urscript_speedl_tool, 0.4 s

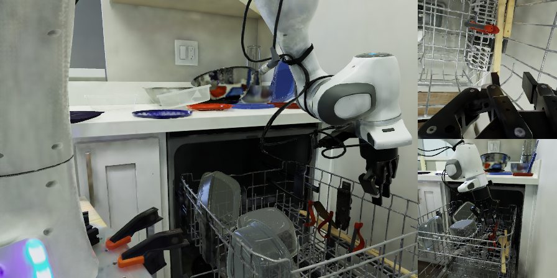R 424 268 605, 26 96 14, 80 -29 52, 33. Camera 93, 0 20 98, 100 0 0

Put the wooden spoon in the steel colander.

speedl(in_tool([0.001, -0.004, 0.051, 0.00, -0.01, 0.01]), a=5)
rq_move(156)
